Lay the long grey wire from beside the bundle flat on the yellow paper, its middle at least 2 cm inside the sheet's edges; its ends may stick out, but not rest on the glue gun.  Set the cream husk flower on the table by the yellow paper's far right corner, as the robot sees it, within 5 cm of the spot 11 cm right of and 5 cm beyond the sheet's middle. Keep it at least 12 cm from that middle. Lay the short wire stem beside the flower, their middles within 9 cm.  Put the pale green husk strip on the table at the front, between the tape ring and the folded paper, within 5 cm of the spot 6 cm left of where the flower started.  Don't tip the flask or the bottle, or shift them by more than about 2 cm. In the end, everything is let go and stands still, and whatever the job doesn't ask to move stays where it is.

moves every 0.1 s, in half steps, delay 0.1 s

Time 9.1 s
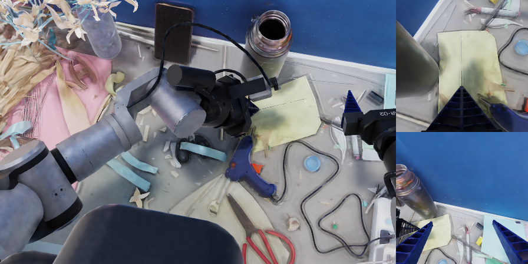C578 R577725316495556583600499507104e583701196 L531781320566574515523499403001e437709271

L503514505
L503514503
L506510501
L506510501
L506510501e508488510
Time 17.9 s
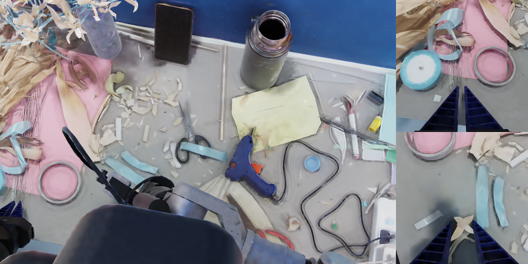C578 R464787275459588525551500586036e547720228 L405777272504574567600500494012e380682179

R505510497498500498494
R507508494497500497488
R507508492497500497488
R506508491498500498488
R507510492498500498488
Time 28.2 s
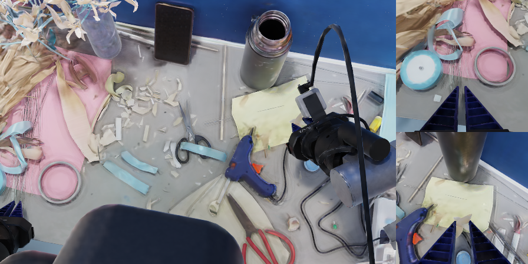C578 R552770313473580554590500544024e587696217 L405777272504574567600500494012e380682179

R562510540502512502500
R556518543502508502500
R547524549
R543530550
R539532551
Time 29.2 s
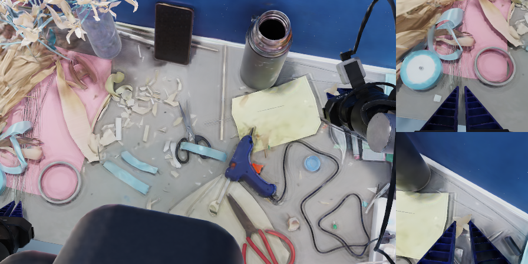C578 R570780332476579557592501539023e580698232 L405777272504574567600500494012e380682179

R508514510
R504514507
R501514506
R501514506
R503514505
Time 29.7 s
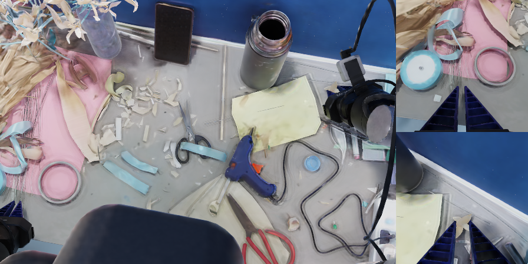C578 R571784334476579556592501539023e577700236 L405777272504574567600500494012e380682179

R501512506
R501510504
R501510504
R501508504500500498520
R500506500500500498520
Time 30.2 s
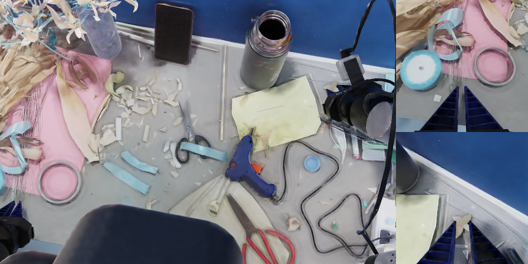C578 R571786335476579557592500539029e575700238 L405777272504574567600500494012e380682179

R500504498500500500514
hold
hold
hold
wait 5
R500492500 L501508494
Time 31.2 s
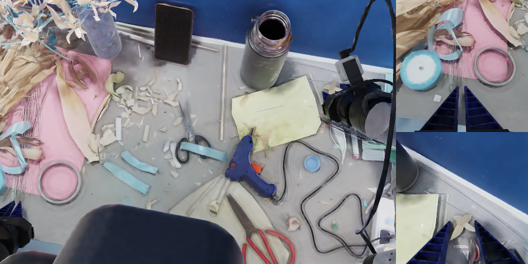C578 R571786335476579557592500539042e576700237 L405777272504574567600500494012e381683178

R500484498 L499518488
R500466490 L500534480
R497454484502502500500 L501544475498496500500
R488448474504502501500 L500544482
R478448464507502503500 L502536491
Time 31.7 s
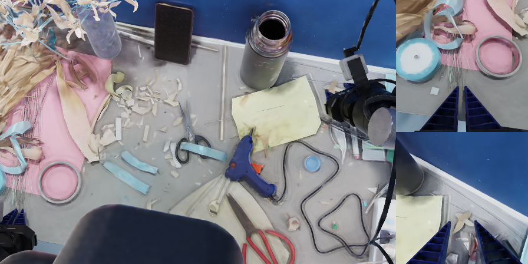C578 R571778332477578558593501536042e581698230 L405785267503574567600500495012e385685177

R474452454509504502500 L502524498
R469456449511506502500 L502516498
R469462451511506504500 L499514494498500500488
R472464457509504504500 L498514492498498500488
R483474469507502503500 L502502491e502496498
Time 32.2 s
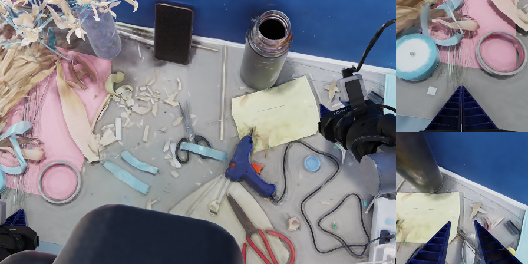C578 R565767320478572566595500531042e587696215 L405786268503573568600501494001e387687176

R488482480 L500492492
R494492491 L501472496
R499496496 L505456505
L519452514500504498499
L526458517500506500499
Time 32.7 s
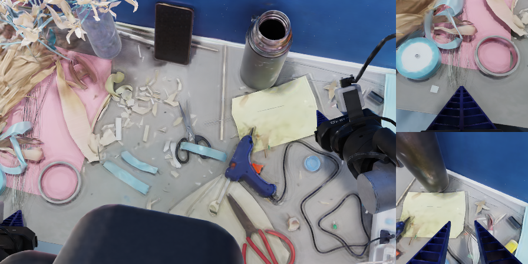C578 R563765318478571567595500531042e588695210 L406780268503575567600500495001e385684176

L524472515e495496503
L523480513502504498499
L522482516
L522482516500504500499
L521486512
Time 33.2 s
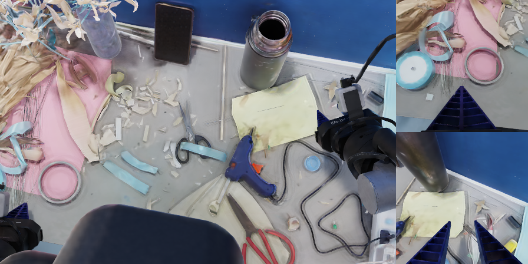C578 R563765318478571567595500531042e588695209 L411774271506575566600500492001e382683178

L517488511502504500499
L512492508
L509494506
L512494508
L512492508500502500499
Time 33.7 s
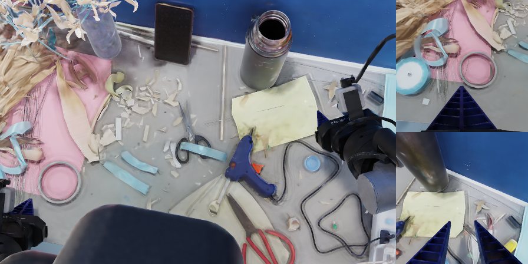C578 R563765318478571567595500531042e588695209 L414772273507574567599500490001e381684179

L512492508
L509494506
L507496505
L502498502
hold
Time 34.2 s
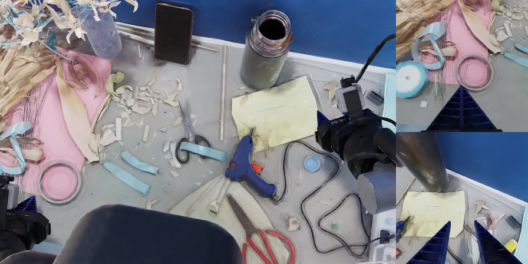C578 R563765318478571567595500531042e588695209 L415771274507574567599500489001e380685180

hold
R491500498501504504500 L509498502499502496499
R483498495499504506500 L515498505498500492499
R463494487499506515496 L530494514497498486499
R450490484498508521500 L543492518496496480499
R436490477497510525495 L558488522495496475499
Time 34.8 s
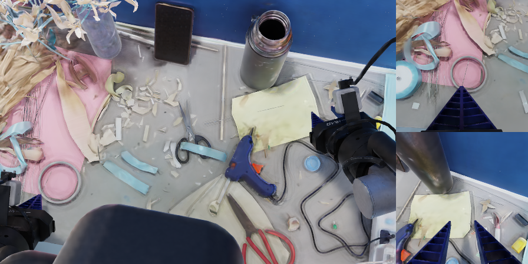C578 R557764316475569568596510526039e587697207 L421770275513575565599491491001e378687184

R432488478498512527500 L566486523491496469499
R430488476498510527500 L571484528493496469499
R431488476498510527500 L569486528493496469499
R431486476498512527495 L569486526493496469499
R431488476498512527495 L567488527493496469499
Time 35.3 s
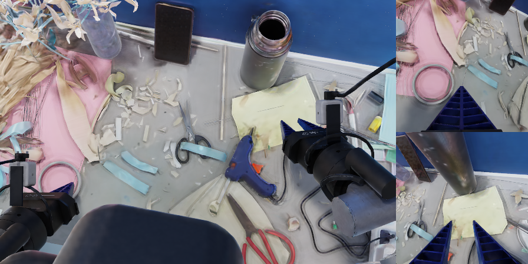C578 R540761309466564569593534515036e582702200 L438767281532573560593463497001e375694193

R431486476500512527494 L569488524491496469499
R433486475500512527500 L567488525491496469499
R431486476498512529495 L567488527491496469499
R432486478498512527500 L569488526493494469499e520538526
R432486478498510527500 L569486526493494469499e525538523
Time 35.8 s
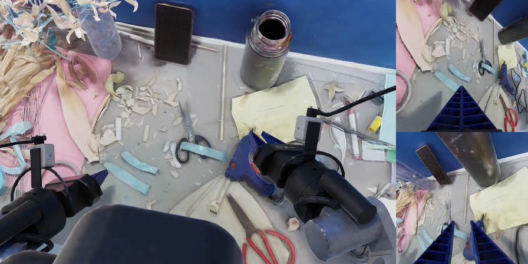C578 R523758303459556572583556504028e572709192 L456764287550566556578438504001e376702203

R429488474498510529500 L569488524491494467499
R429488474498512529495e440524459 L569488526491496469499
R429488474498512527495 L569488524491496469499
R431486476498512527495 L569486524491494469499
R434486477498512527500 L565490525491494469499
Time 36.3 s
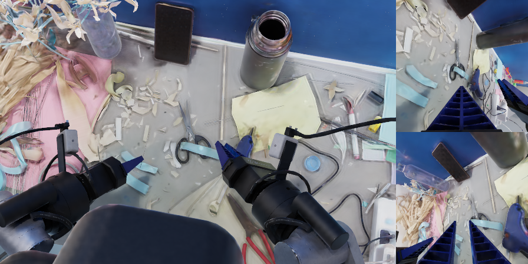C578 R506754297454547575567574494023e559714183 L473760293564554554557419513001e382710210

R458492486497508517500 L542494516496498480499
R464498495499506513500 L531496512497498486499
R462500502499506515500 L535494511495498485499
R461502500499504513500 L531494510495498487499
R475506507499502506500 L518498506498498492499
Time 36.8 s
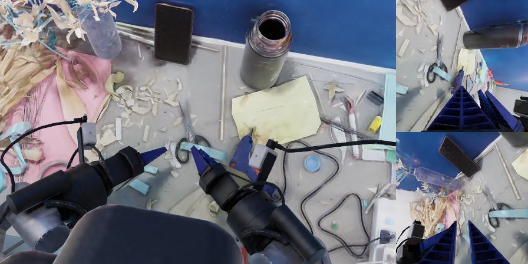C578 R495754295452542577555583490022e549717180 L483759296571546553544412518001e385714214

R481508514 L511498504499498494499
R483506518 L509498504
R486504513500500502500 L509498504499500496499
R488504511 L509500502
R491502508 L504500501
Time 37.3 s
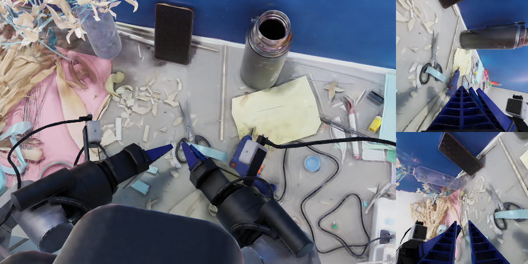C578 R492755298452541578554583489022e546719182 L485758297572544553541411519001e387715215

R491502508e510502510
R493504508e513502512
R492504510
R494504509
R495502507
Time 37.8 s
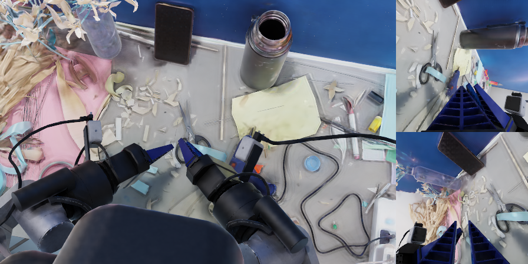C578 R490756300452541577554584489022e547719184 L485758297572544553541411519001e387715216

R497500503
hold
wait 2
R497500505
R496502509
R491506516
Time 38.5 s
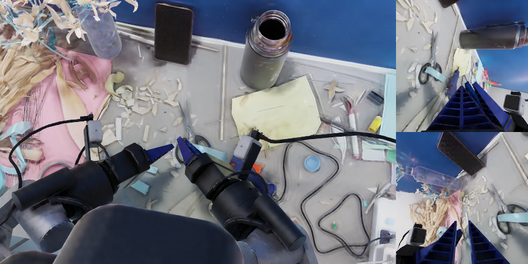C578 R490757301452541578554584489022e546720186 L485758297572544553541411519001e387715216

R486508521
R484510522
R484510522e504506528
R487508517e511504524
R490504512
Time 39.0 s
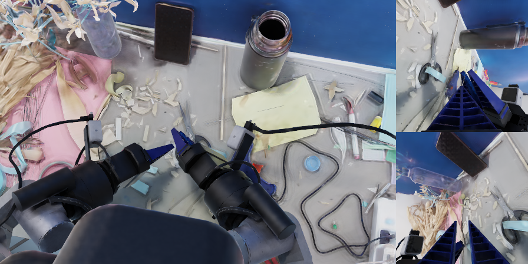C578 R486759306452541578554584489022e545722190 L485758297572544553541411519001e387715216

R495502505500500500479
R498500502500500502479
R500500500500500502490
hold
hold
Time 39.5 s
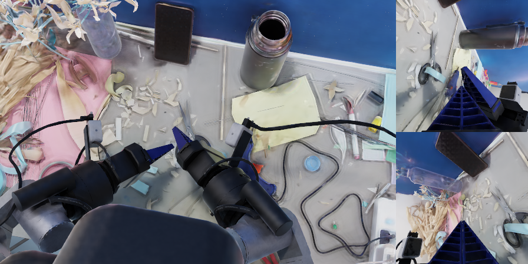C578 R486759307452541578553584489003e545722192 L485758297572544553541411519000e387715216

hold
L500502500500500500520
L500502500500500500520
L500500500500500500515
hold
hold
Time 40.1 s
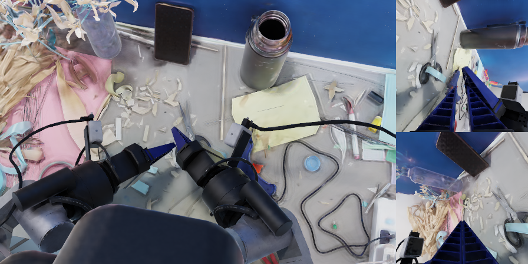C578 R486759307452540578553584489003e545722192 L485759297572544553541411519019e386715215

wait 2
L493494495
L485490489
L476490483
L476490483
L478490484
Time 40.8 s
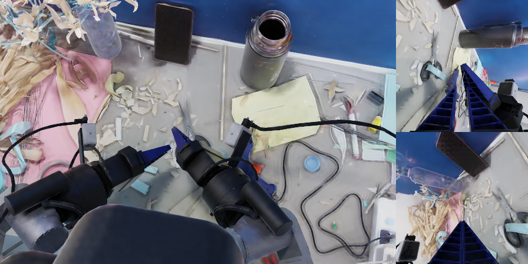C578 R486759307452540578553584489003e546722192 L482756294572544553541410519019e384712214

Re515498505 L483492487
Re518498506 L485494489
L490498492
L491498494
L491498494
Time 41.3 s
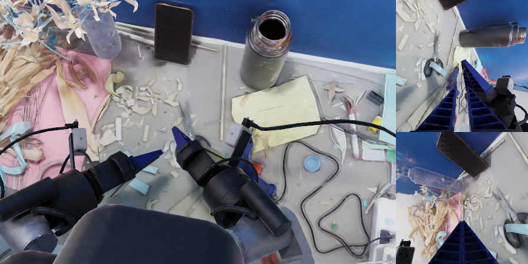C578 R486759307452540578553584490003e547722193 L479754292572544553540410519019e380709211

L491498494
L490498492
L491498494
L493500495
Re511498504
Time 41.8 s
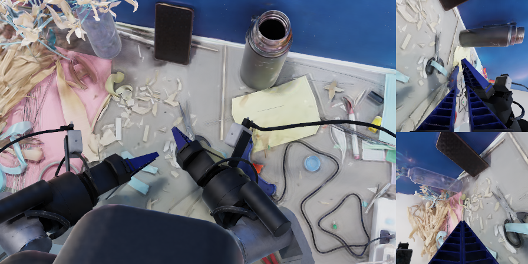C578 R486759307452540578553584489003e548722193 L477753291572544553540410519019e379708211

Re511498504
hold
hold
hold
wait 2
R508502500499502496499 L499502504500500502500
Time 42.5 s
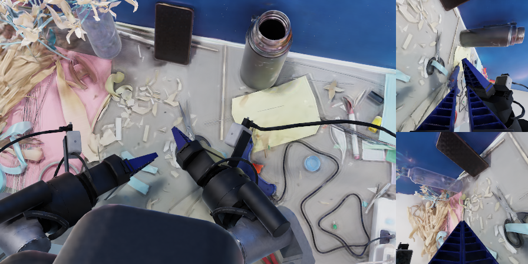C578 R486759307452540578553584489003e548721193 L477753291572544553541411519019e379708210

R516502501499502494499 L495502507501500506500
R533504501498506488499 L489506517505500515506
R549506502496508482499 L485506524507502523506
R562504501494510481499 L480508533508502529506
R572506503493510477499 L476508540511502532500
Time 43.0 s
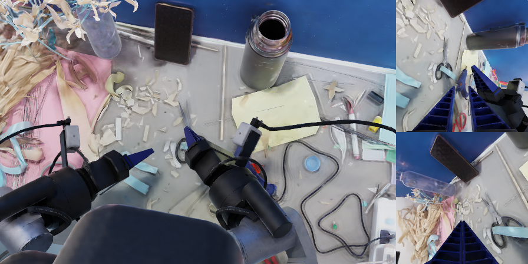C578 R496760307461548579563576484003e548721192 L473756295564554554555418515026e382710211

R574506503495510477499e510496498 L474508540514502536505
R572504503495510477499e513496501 L474510540514502536500
R574506503495510475499 L478510539512502536505
R573504505495512475499 L476510540510502537500
R574504503495512477499 L478508539512504536505
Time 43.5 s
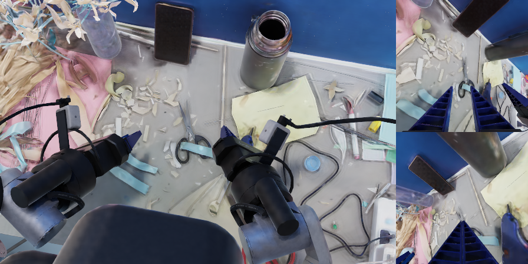C578 R515762308481559579577559474003e549721191 L465760305544567560580441507033e388716218

R572502503495510477499e517498511 L476510540512504538500
R575506507495510477499e520498516 L477514538510504539505
R570506512495512477499 L477514538512504536500
R571510516493514479499 L477514538512504536505e532516528
R568510520494514483499 L475516536510502539500e535516529
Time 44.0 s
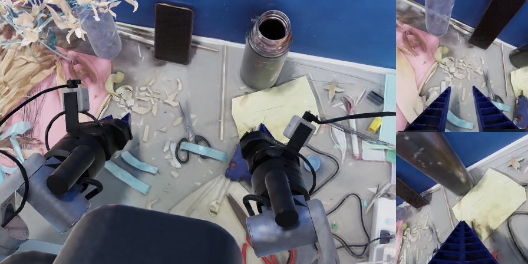C578 R533764310502564576584541464003e550721195 L457763315522571567596472499040e393720228

R569512524497516484499 L477516538509502535500
R567512527497516484499e513502534 L479520537509504533500
R567514527495516485499e518500539 L484528538507502525500
R569514528497514484499 L489536535503502516500
R567514527497514486499 L489538535503502514500
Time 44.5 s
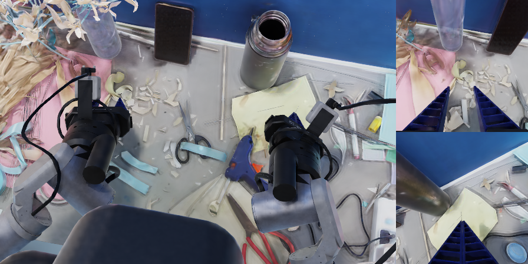C578 R550766317521565573583528451003e552722204 L451769325505570571600496497042e399722234

R567514527497516486499 L494530528502500510500
R567512529495518485499 L500524518
R567514527495516485499e510494547 L501520514
R567512527497516486499e516492546 L500512508
R571514526495516485499 L503502503
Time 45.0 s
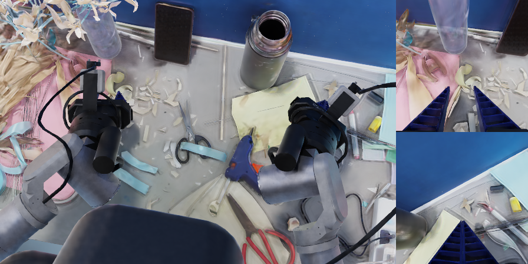C578 R568769324540563567578516439003e552721214 L450775329502569572600500497042e401722237

R567514527495516485499 L505498503
R567514529497516484499 L502498502
R565518529497514486499
R561518528495514487499
R551524530496512489499e506480558
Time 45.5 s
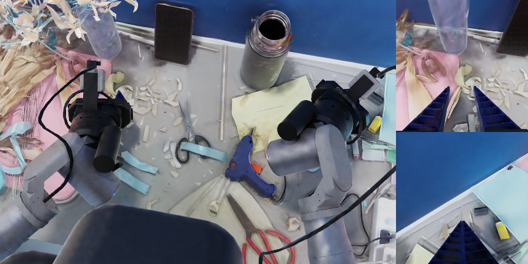C578 R585773331556559558570503429003e552719227 L450775330502569572600500497042e401722237

R540532534498508492499e505476560
R534540534497504495499
R523544532
R512538526
R510534516
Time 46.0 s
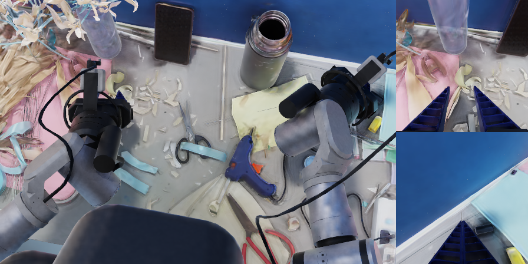C578 R592782339560557555568500426003e551714240 L450775330502569572600500497042e401722237

R506524507
R502514502
R500506502500500500515
R498502502500500500515
R500500500500500500511
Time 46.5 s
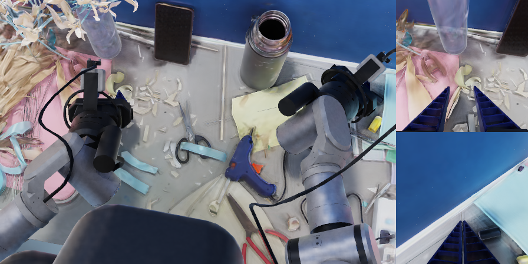C578 R593785341560558555567500426015e549712244 L450775330502569572600500497042e401722237

hold
hold
hold
hold
R499494496
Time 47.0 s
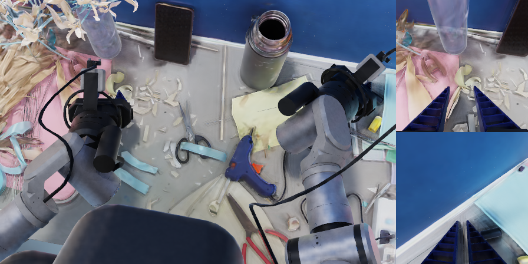C578 R592785341560558555568500426016e550712243 L450775330502569572600500497042e401722237

R496486493
R491470488e528508469
R488456480e535510462
R485448479
R481454477
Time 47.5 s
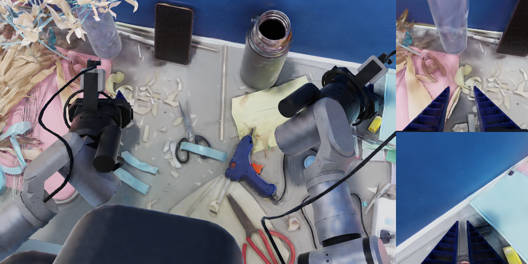C578 R590777336561558555567499426016e554714238 L450775330502569572600500497042e401722237

R486462481
R492480490
R494484491
R495482487
R493480487
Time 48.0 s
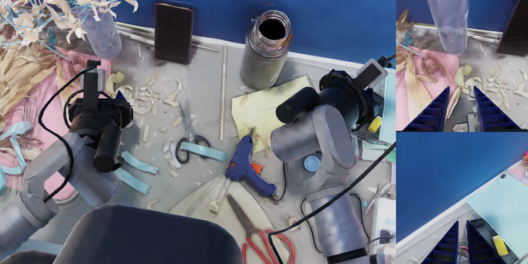C578 R588771333560558555568500426016e556716232 L450775330502569572600500497042e401722237

R494484489
R496488493
R499492494
R499492494
R496492493
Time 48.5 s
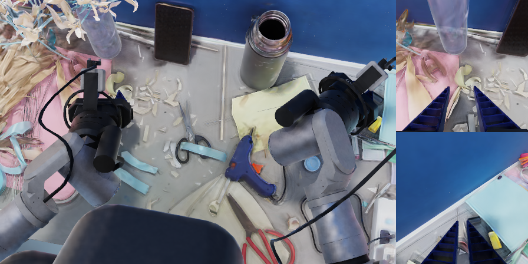C578 R587768331560558555568500426016e557716230 L450775330502569572600500497042e401722237

R496490493
R499492494
R500496498
hold
hold
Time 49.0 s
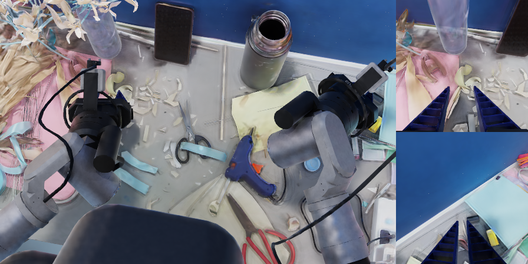C578 R586767330560558555568500426016e558716229 L450775330502569572600500497042e401722238

hold
L499502506500500500494
L499502515500500500494
L497508523500498500489
L494514528500498500492
L493524526500498500495
L493528526
